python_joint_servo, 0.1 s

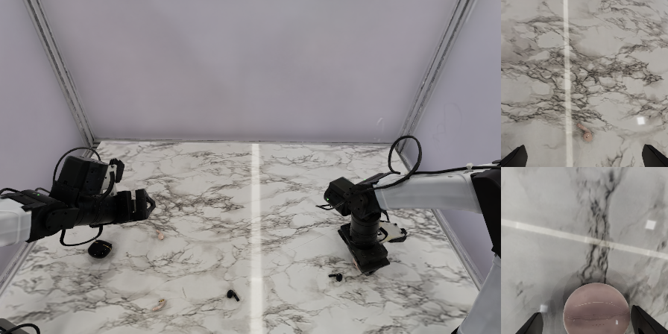R joints 31 101 58 -51 11 107, 253 -291 19, 4 -21 -98, -97 -24 1, 74. L joints -23 71 39 -13 0 -27, 317 264 126, 66 -27 -70, -6 -95 31, 94. Camera -158 -6 673, 75 -1 -66, 0 -100 2
right.servo_j([0.542, 1.770, 1.008, -0.886, 0.195, 1.862])
right.gripper.move(0.074)
left.servo_j([-0.404, 1.237, 0.680, -0.232, -0.006, -0.465])
left.gripper.move(0.094)

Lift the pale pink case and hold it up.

right.servo_j([0.541, 1.770, 0.980, -0.858, 0.195, 1.861])
right.gripper.move(0.064)
